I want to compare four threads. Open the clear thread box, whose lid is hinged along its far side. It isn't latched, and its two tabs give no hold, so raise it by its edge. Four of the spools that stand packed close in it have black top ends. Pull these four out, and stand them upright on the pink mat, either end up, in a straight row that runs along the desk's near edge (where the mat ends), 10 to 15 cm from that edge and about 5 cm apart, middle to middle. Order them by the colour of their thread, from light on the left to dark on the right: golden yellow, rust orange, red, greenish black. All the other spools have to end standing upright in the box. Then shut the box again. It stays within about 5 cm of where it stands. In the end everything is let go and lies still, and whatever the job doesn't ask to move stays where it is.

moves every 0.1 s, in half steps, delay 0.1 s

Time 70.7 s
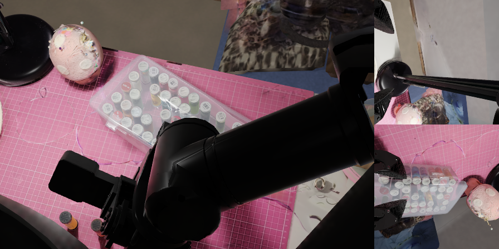C567 R486696324499569572545436562038e551599293 L388659361537559572589500454092e372648244

R487514485
R485510479
R491498478
R499486477
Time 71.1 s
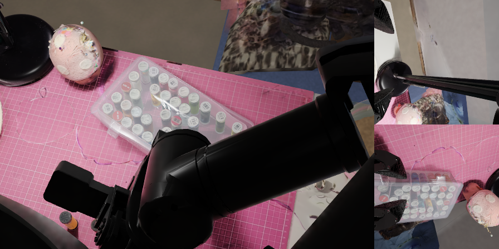C567 R484698322499569573545436562038e550603293 L388659361537559572589500454092e372648244

R503478476e518504484
R504486484e516508483
R503486489501500502540
R509480487501500502540
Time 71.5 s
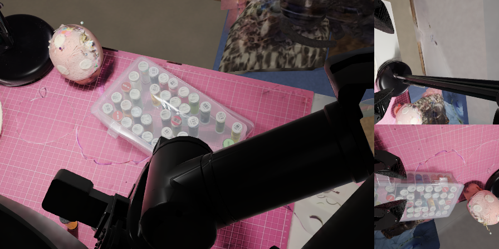C567 R485695319499569572545436562042e552603291 L388659361537559572589500454092e372648244

R512476486500500500540
R515476487500500500528
R510482491500500500516
R505492494500500500508
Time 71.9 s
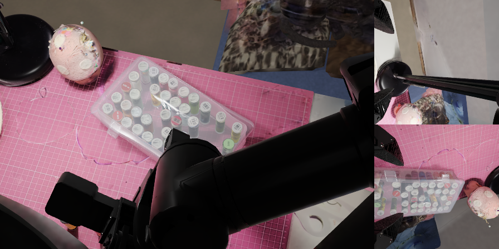C567 R487691316499569573545436562087e555601289 L388659361537559572589500454092e372648244

Re506506492
Re506506492
R497500497
R495500497
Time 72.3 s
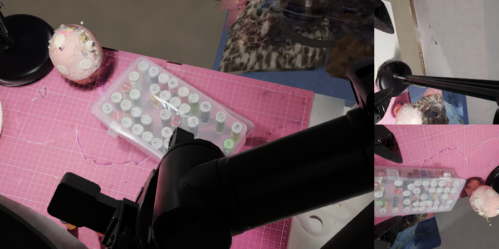C567 R488690316499569573545435562093e556601288 L388659361537559572589500454092e372648244

R497500497
hold
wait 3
R516498497499498498500e511488495
R556492492501496496500e538462474
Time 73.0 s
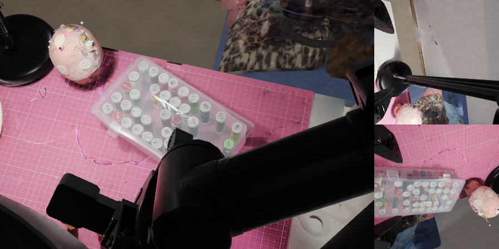C567 R488690316498569572545436562093e558600287 L388659361537559572589500454092e372648244

R600484478502496493500e568434446
R616476461500500494500e579422422
R598470450498504499500e573426407
R563468452497504503500e555444411
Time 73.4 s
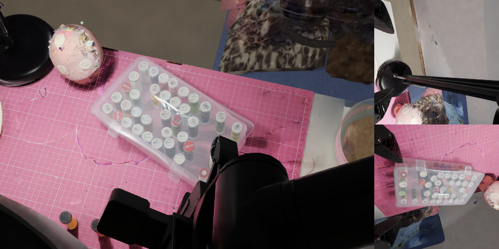C567 R505686311499568573542434562093e569589276 L388659361537559572589500454092e372648244

R534476467499504504500e534464438
R515490487e513484473
R505498496
hold
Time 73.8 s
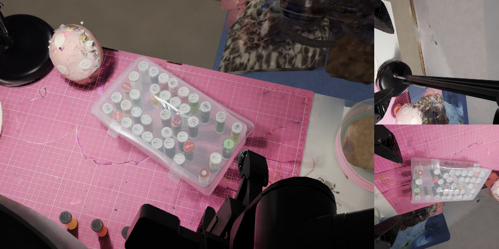C567 R511683305498569573545436562093e576583265 L388659361537559572589500454092e372648244

hold
hold
hold
hold
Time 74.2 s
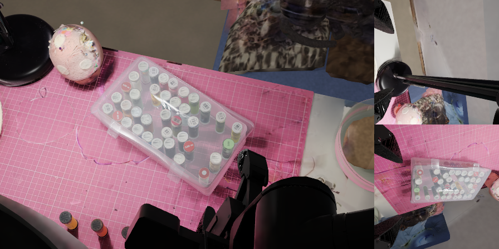C567 R511682305498569573545436562093e576583265 L388659361537559572589500454092e372648244

hold
hold
hold
hold
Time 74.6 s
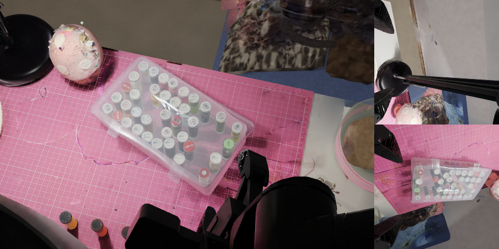C567 R511682305498569573545436562093e576583265 L388659361537559572589500454092e372648244

hold
hold
hold
hold
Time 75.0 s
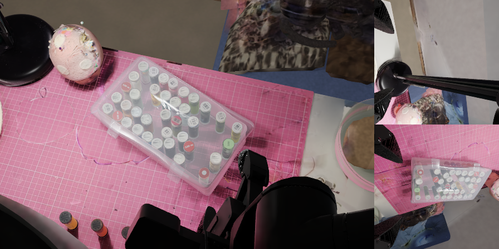C567 R511682305498569573545436562093e576583265 L388659361537559572589500454092e372648244

done
